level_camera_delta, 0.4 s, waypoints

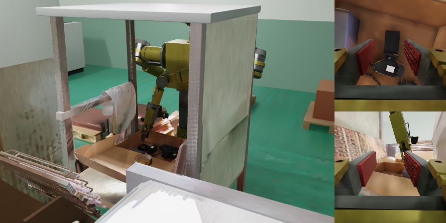R -47 723 1878, 2 -21 -98, -100 1 -2, 43. L -128 775 1697, -29 95 8, 31 2 95, 45. Camera 863, 0 34 94, 100 0 0

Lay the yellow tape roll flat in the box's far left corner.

R500500500500500500502 L521453364502448507538
